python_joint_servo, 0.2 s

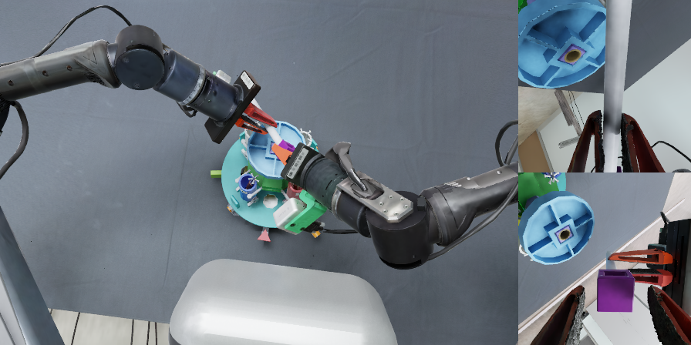R joints 61 151 -35 -32 -70 -35, 372 -4 367, 53 53 -67, 9 74 66, 41. L joints -48 143 -74 -30 50 -102, 426 38 322, -8 -74 -67, 68 -53 50, 11. Camera 159 23 1027, 26 3 -96, 10 -99 0
right.servo_j([1.065, 2.630, -0.612, -0.563, -1.225, -0.613])
right.gripper.move(0.041)
left.servo_j([-0.837, 2.500, -1.287, -0.529, 0.874, -1.772])
left.gripper.move(0.011)

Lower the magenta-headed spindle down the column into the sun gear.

right.servo_j([1.054, 2.636, -0.623, -0.565, -1.224, -0.624])
right.gripper.move(0.042)
left.gripper.move(0.000)
